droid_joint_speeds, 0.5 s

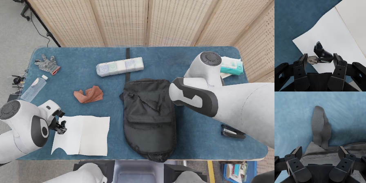R joints 9 3 -3 -146 0 149 55, 452 -209 108, 0 0 -100, -100 8 0, 78. L joints 24 -12 16 -174 12 161 16, 237 428 72, -2 0 -100, -53 -85 1, 54. Camera 157 8 853, 36 4 -93, 7 -100 -1

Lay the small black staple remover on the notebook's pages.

[0.00, 0.00, 0.00, 0.00, 0.00, 0.00, 0.00, 0.08, -0.12, 0.37, 0.00, 0.04, -0.36, 0.33, 0.23, 0.84]
